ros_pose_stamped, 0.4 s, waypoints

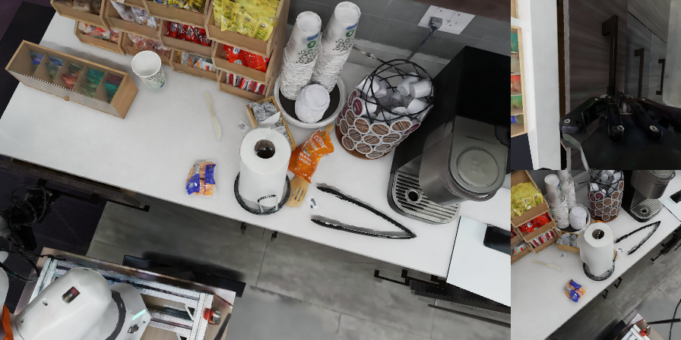R 263 363 90, 74 -29 -61, -63 2 -78, 12. Camera 199 -334 1177, 27 6 -96, 23 -97 0
pose: {position: {x: 0.2627, y: 0.3629, z: 0.0897}, orientation: {x: -0.581, y: 0.683, z: -0.392, w: 0.207}}
gripper: {position: 0.0123}

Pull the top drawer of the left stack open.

pose: {position: {x: 0.1465, y: 0.3710, z: 0.0819}, orientation: {x: -0.585, y: 0.684, z: -0.385, w: 0.204}}
gripper: {position: 0.0000}
